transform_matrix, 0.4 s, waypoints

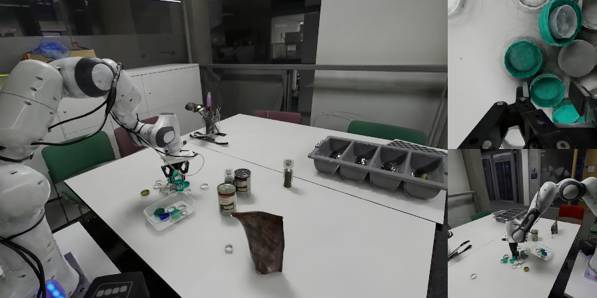R 589 216 18, -1 -1 -100, -91 41 1, 50. Camera 29 -668 628, 65 64 -41, 68 -73 -6
matrix: -0.405 -0.914 -0.010 0.589 -0.914 0.405 -0.005 0.216 0.009 0.007 -1.000 0.018; gripper: 0.050

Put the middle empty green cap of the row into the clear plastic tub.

matrix: -0.405 -0.914 -0.006 0.590 -0.914 0.405 -0.004 0.216 0.006 0.004 -1.000 0.016
